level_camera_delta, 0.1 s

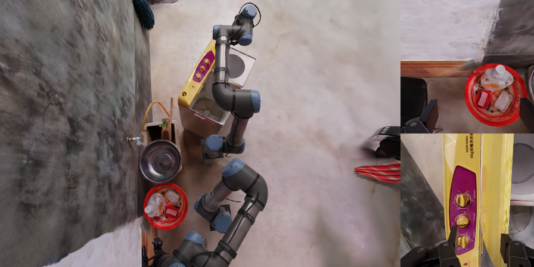R 176 1118 936, -30 94 16, 84 34 -43, 45. L -228 1057 -333, -48 88 -4, -10 -1 100, 88. Camera 2259, 0 97 25, 100 0 0

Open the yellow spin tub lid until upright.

R488499507498500497500
